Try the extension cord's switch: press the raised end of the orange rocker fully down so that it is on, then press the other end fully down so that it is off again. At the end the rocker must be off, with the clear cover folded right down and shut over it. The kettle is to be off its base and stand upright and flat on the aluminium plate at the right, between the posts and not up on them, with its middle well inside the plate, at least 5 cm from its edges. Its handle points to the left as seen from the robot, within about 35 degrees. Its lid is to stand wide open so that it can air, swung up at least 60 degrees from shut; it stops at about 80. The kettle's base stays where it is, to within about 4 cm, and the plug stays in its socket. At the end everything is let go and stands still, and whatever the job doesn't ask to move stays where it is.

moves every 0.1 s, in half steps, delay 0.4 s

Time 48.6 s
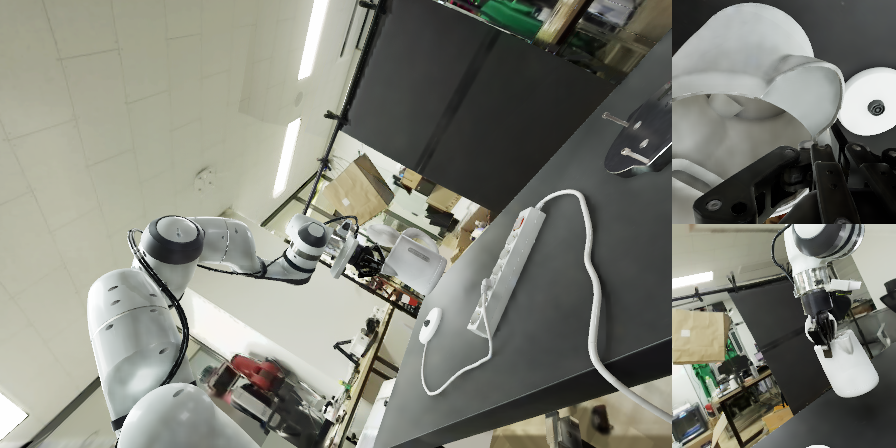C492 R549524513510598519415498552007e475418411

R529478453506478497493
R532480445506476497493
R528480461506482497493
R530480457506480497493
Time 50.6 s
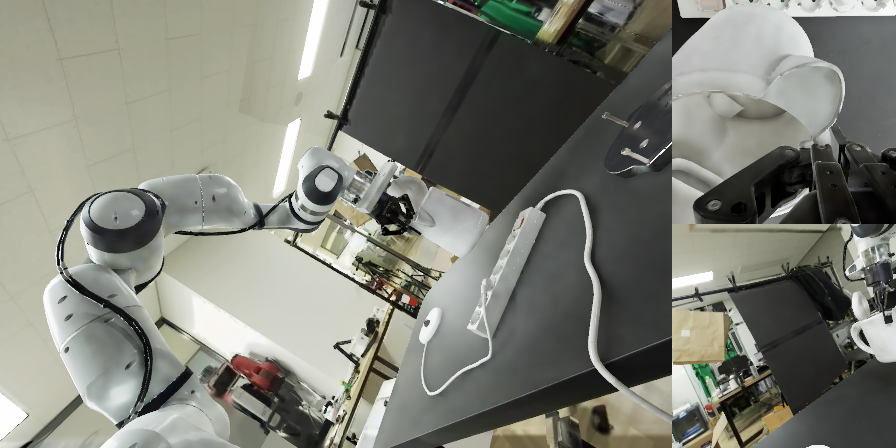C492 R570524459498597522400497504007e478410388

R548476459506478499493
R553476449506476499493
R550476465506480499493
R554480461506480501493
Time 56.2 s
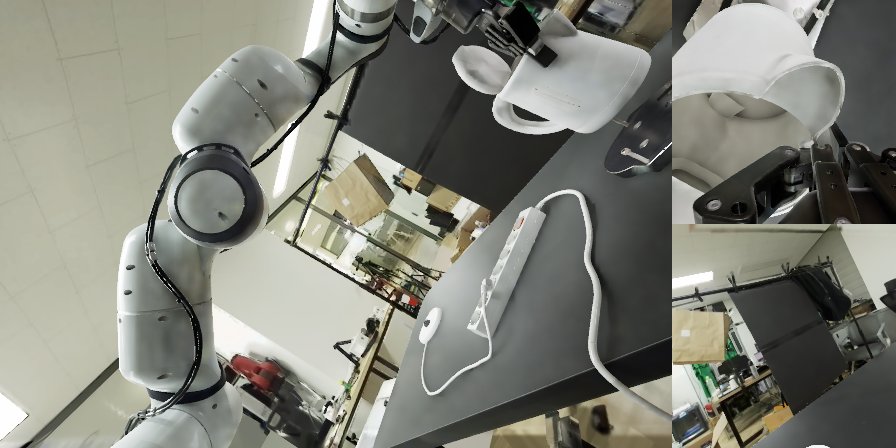C492 R617525353483598511445500416007e510452359

R496502500
R496502502
R496502502
R496502500
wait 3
R500496498
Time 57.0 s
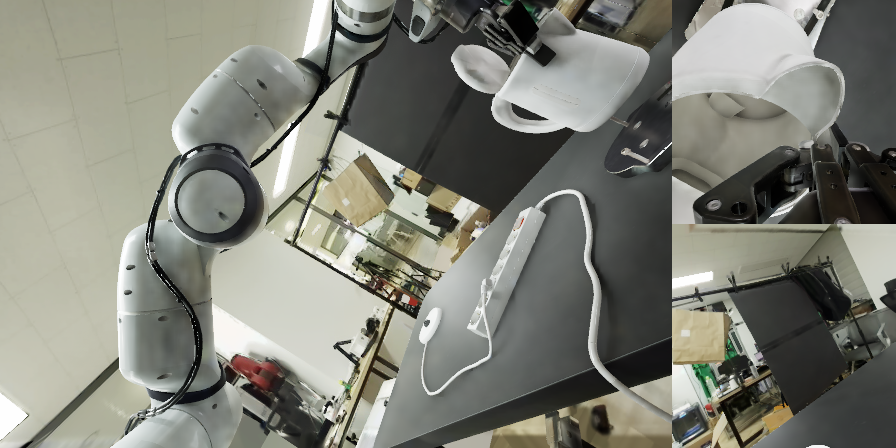C492 R617525353483598511445500416007e510452359

R500496498
hold
hold
hold
hold
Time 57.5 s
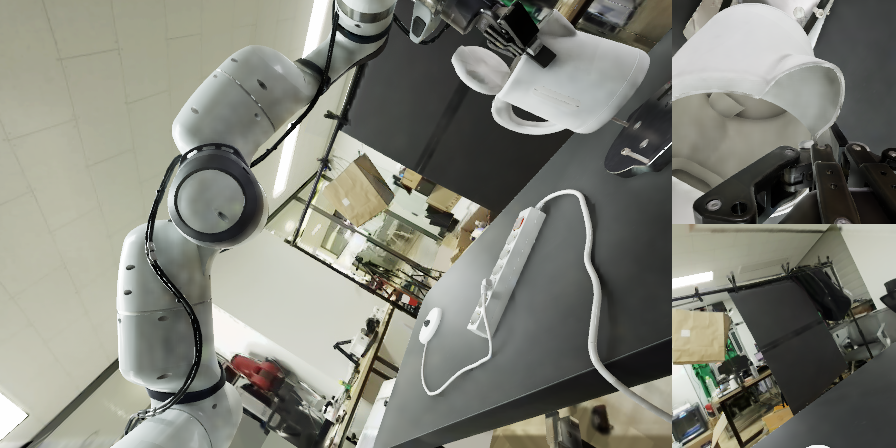C492 R616525354483598511446500416007e510452359

hold
hold
hold
hold
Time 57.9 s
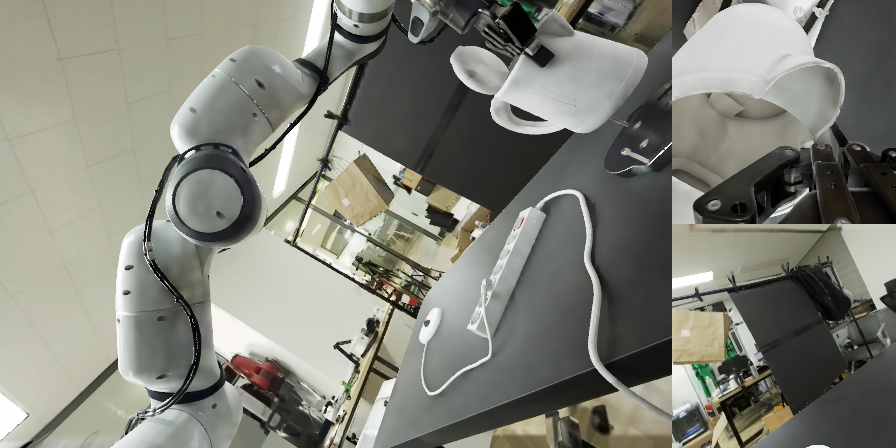C492 R616525354483598511446500416007e510452359

hold
R504526502500500502493
R506552505502500504493
R508572505
R510580505
R514574503
R516552504
R514540503
R514532503
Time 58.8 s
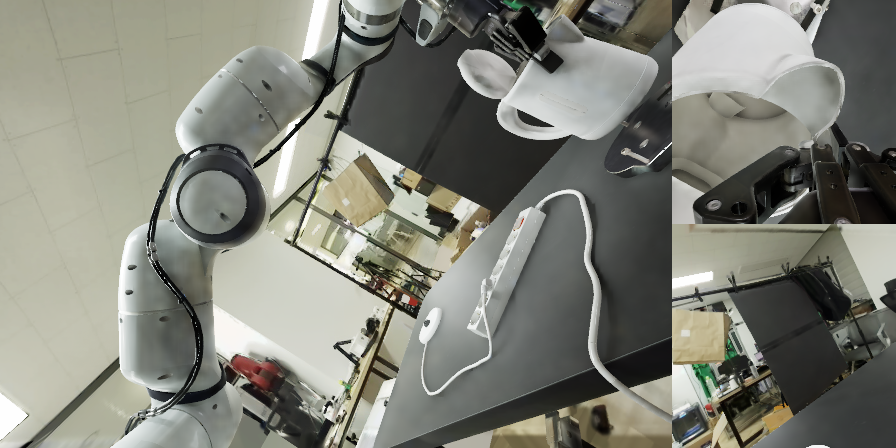C492 R615530353481598511446499416007e510453359

R512530503
R512526503
R510528501e508536499
R510530501e508536497
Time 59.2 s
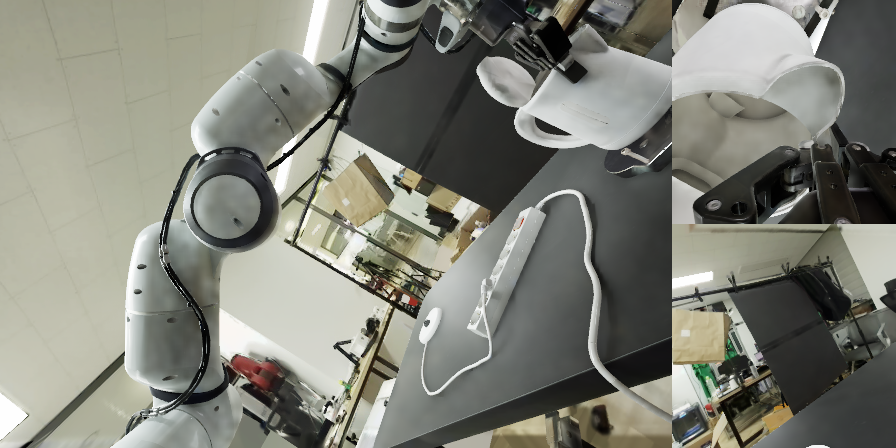C492 R616538354480597512445499416007e511457358

R510526505
R509526507
R510526505e506534497
R510522505e506532497
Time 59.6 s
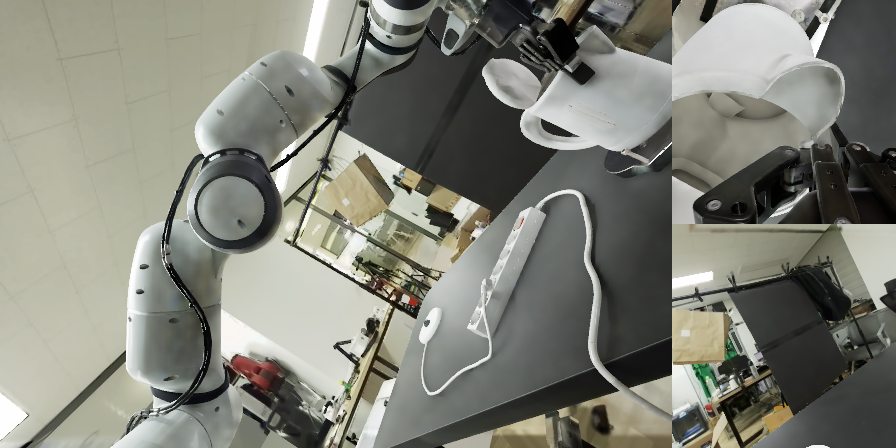C492 R616540353480598510446498416007e511458358

R507518507
R509514507
R508512505e506526501
R508512505
